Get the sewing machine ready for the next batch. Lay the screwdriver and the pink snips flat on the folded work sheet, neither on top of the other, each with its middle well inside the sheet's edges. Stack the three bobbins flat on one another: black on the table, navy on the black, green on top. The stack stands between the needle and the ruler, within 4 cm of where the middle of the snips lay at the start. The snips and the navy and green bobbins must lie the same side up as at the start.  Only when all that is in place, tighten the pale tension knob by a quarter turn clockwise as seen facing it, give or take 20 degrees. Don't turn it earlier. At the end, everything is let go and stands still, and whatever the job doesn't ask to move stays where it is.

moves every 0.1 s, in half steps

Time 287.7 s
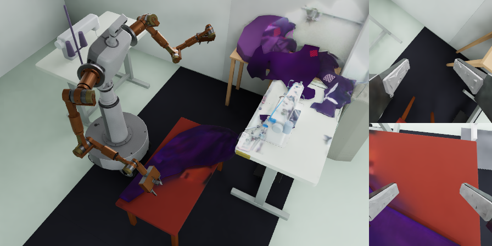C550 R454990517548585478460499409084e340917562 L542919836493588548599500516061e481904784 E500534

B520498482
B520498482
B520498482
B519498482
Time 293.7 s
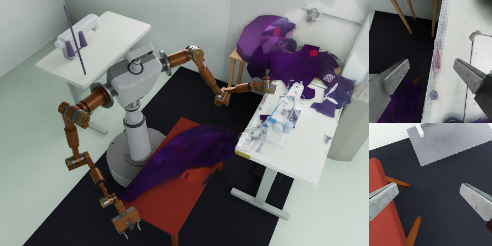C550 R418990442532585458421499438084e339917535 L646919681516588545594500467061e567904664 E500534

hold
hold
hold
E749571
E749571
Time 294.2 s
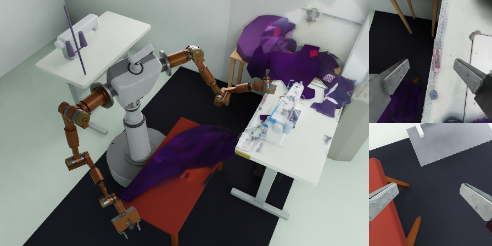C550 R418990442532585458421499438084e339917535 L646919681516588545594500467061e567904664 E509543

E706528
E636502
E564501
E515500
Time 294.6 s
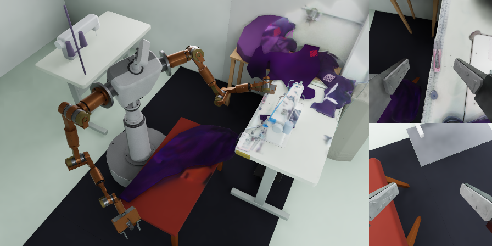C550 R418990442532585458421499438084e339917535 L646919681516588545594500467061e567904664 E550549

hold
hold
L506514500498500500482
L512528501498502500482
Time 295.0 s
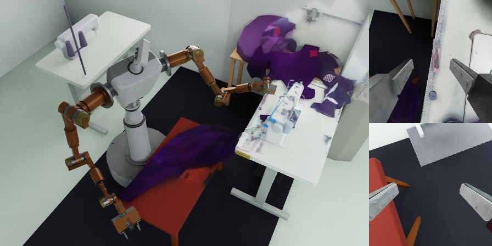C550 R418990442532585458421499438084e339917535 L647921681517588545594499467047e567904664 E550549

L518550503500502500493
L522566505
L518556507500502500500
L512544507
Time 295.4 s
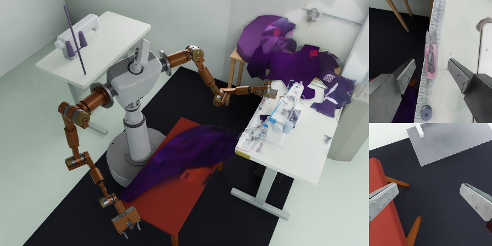C550 R418990442532585458421499438084e339917535 L651932681517588544594499465044e565906665 E550549

L509534509
L505526510
L505522510
L503522510
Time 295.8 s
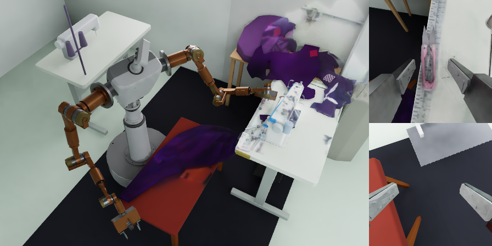C550 R418990442532585458421499438084e339917535 L653937683518588544594499465044e564906666 E550549

L502510506
hold
hold
hold
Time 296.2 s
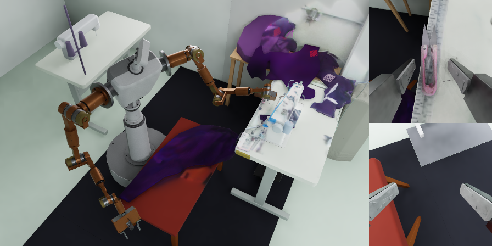C550 R418990442532585458421499438084e339917535 L653939684517588544594499465044e563907666 E550549

L500500498500502500470
L500500500500502500470
L500500500500500500488
L500500498500500500495
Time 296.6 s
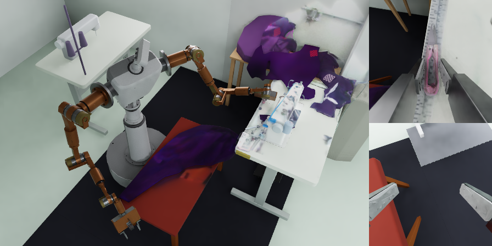C550 R418990442532585458421499438084e339917535 L653939684518588544594499465019e563907666 E550549

L500498500500500500495
L500500500500500500495
L500484496500500500505
L498464494
L491458485500504500500
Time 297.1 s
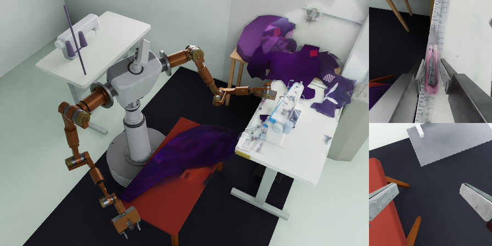C550 R418990442532585458421499438084e339917535 L651936683517588544594500465018e563907666 E550549

L486456473500506500500
L477470457500512500500
L470482446500516500500
L457490423500522500500
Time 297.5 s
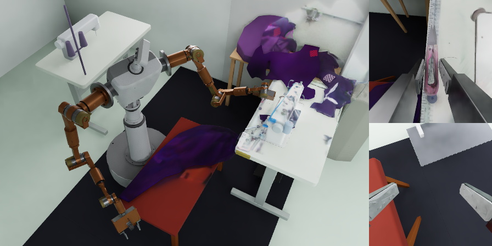C550 R418990442532585458421499438084e339917535 L646929674522588542590499456018e561908663 E550549

L448488405498528500500
L441488398498526500500
L439490396500522500500
L437490390500514500500
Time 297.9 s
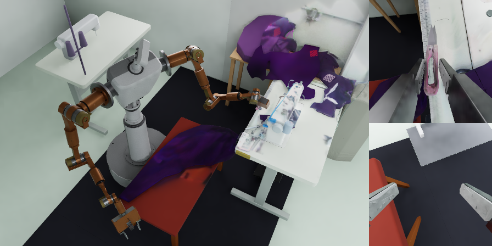C550 R418990442532585458421499438084e339917535 L634927652529588538581499441018e552911655 E550549

L437490390
L437492390500498500500
L437494390500492500500
L439500390500490502500
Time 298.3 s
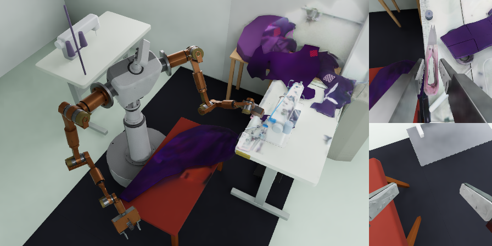C550 R418990442532585458421499438084e339917535 L621926629527588539583499443018e545910639 E550549

L441504388500490502500
L447510385500490500500
L448514383498490500500
L451516385498490500500
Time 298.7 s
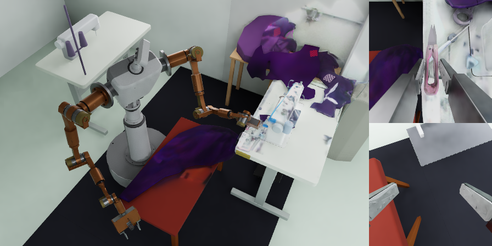C550 R418990442532585458421499438084e339917535 L610928606523588541587500451018e537907623 E550549

L455518389500490500500
L464516408500492500500
L471510426500494500500
L479514449e503488482
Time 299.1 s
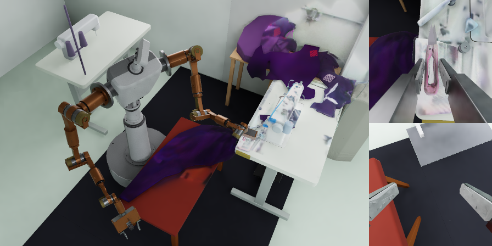C550 R418990442532585458421499438084e339917535 L602932587522588542589499455018e533902612 E550549

L486522463e510496495
L493526480500498500500
L499524488
L500514494
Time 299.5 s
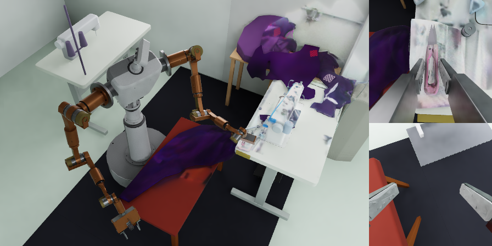C550 R418990442532585458421499439084e339917535 L601936582522588542590499456018e533901611 E550549

hold
hold
hold
L500498500500500500516
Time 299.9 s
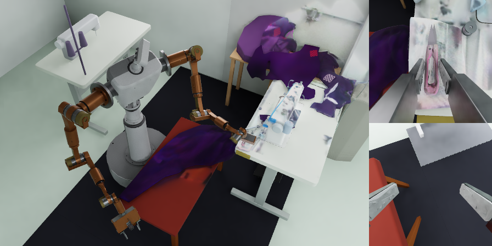C550 R418990442532585458421499439084e339917535 L601937582521588542590499456024e533901611 E550549

L500498500500500500516
L500500500500500500505
hold
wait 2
L498484496
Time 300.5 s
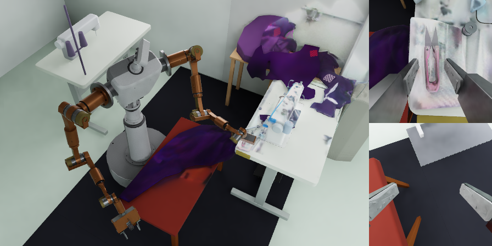C550 R418990442532585458421499439084e339917535 L601936582521588542590499456034e533901611 E550549

L498468494
L500468502502510500500
L503470510502518498500
L508484528502528496500e511526551
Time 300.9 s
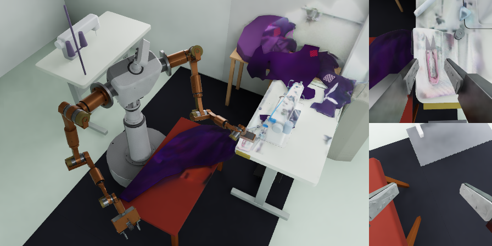C550 R418990442532585458421499439084e339917535 L601930582526588540585498447034e533902613 E550549

L513496541504536496500e515536575
L520502559506548494500
L523500567505558492500
L521502573507562491500
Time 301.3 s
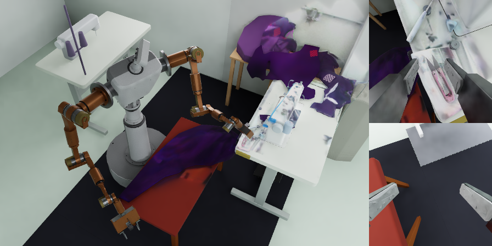C550 R417990441532585458421499439084e339917535 L605929593544585529559497419034e535911633 E550549

L521502575507562491500
L519502565506552494500
L516500557506544494500
L515504539504532496500
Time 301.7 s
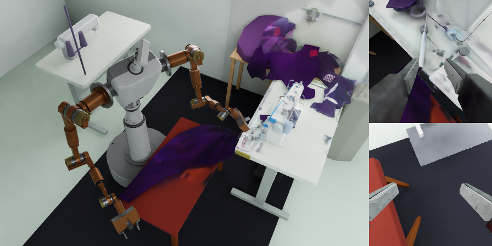C550 R418990441532585458421499439084e339917535 L609929606556582514525499403034e535916658 E550549

L514510529502522498500
L513516515502512498500
L515520509
L508512503
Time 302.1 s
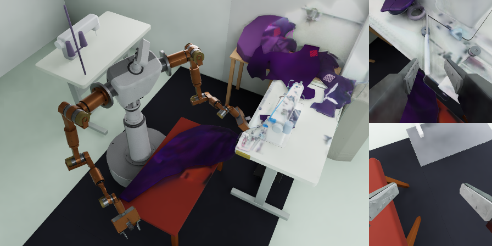C550 R418990442532585458421499439084e339917535 L611932609558581510517500401034e535916667 E550549

hold
hold
hold
L507502510500498500489
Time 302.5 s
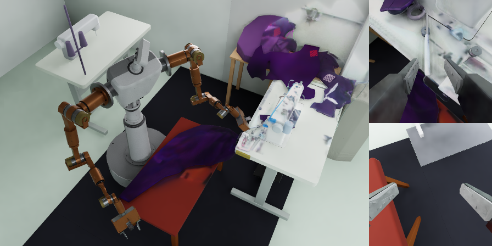C550 R418990442532585458421499439084e339917535 L611932609558581510517500401031e535916667 E550549

L511504517500494500489
L513510513
L512518505
L514522503
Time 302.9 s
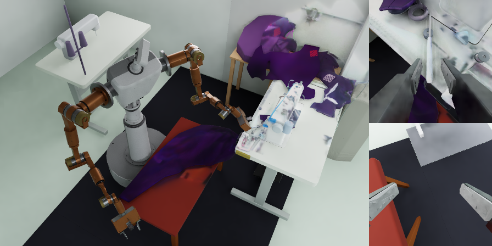C550 R418990442532585458421499439084e339917535 L614935611558581511519500402025e536916668 E550549

L514520503
L512518505
L512518503
L506510502
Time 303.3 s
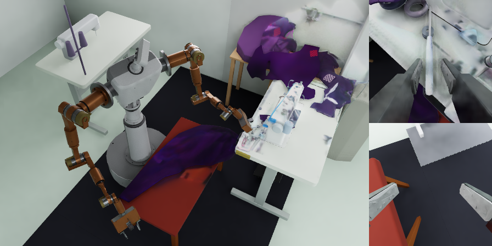C550 R418990442532585458421499439084e339917535 L617939612558581511519500402025e536916669 E550549

hold
hold
hold
L500500500500500500483
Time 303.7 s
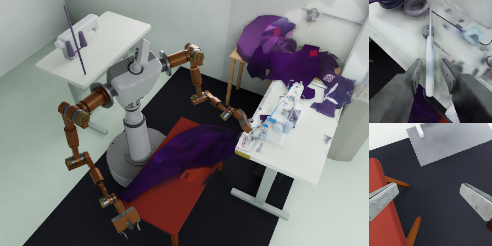C550 R418990442532585458421499439084e339917535 L617939612558581511519500402018e536916670 E550549

L500500500500500500483
hold
hold
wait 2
L498484500
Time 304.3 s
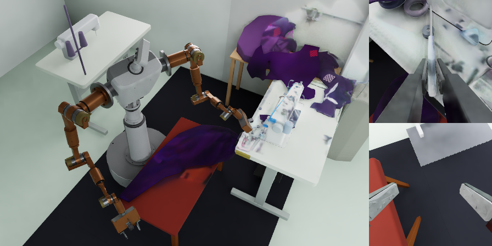C550 R418990442532585458421499439084e339917535 L616939612558581512520500402010e536916669 E550549

L496468498
L493466486500492500500
L490468475498486500500
L487480457498474500500
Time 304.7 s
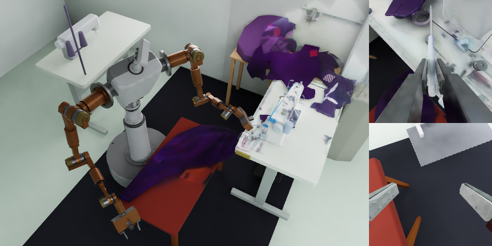C550 R418990442532585458421499438084e339917535 L616932611557581517529500404010e538915661 E550549

L484492443500464500500
L481494421498452502500
L478494407498444502500
L476492397498442502500
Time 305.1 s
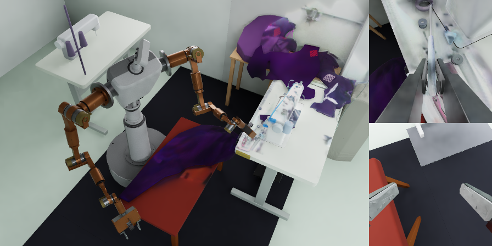C550 R418990442532585458421499438084e339917534 L611932594546581536563500422010e539909633 E550549

L476492399498440502500
L479492413498450502500
L481490427498462502500
L487502449498474500500
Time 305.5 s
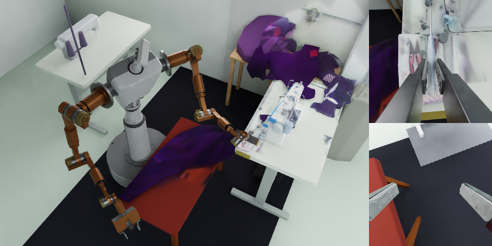C550 R418990441532585458421499439084e339917535 L607931577530583548585499448010e540898609 E550549

L492514464500482500500
L495522480500490502500e511486485
L495522488e510496499
L498512496
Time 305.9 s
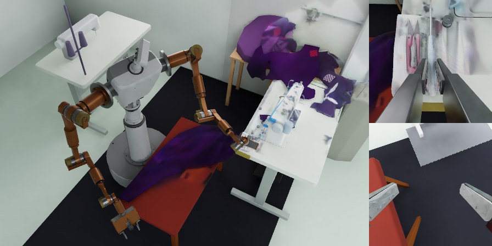C550 R417990441532585458421499439084e339917535 L605936573526583549588500453010e541895605 E550549

hold
hold
hold
L502500500500500500508
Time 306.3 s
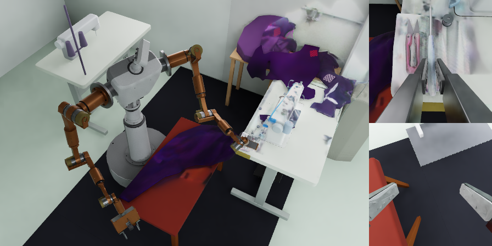C550 R417990441532585458421499439084e339917535 L605936573526583549588500453012e541895605 E550549

L500500500500500500508
hold
hold
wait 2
L500484496
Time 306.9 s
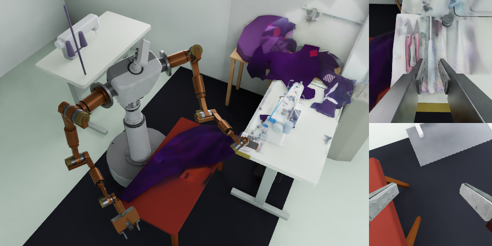C550 R417990441532585458421499439084e339917535 L605936573526583550588500453017e541895605 E550549

L498468494
L503468508500510500500
L509472519500518500500
L521486545500530500500
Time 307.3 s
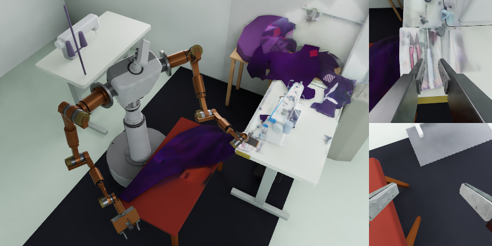C550 R417990441532585458421499439084e339917535 L606929573530583547585500447017e541896606 E550549

L530498564500540500500
L540504589500552500500e519562631
L547504603500562500500e523560659
L552506611500566500500
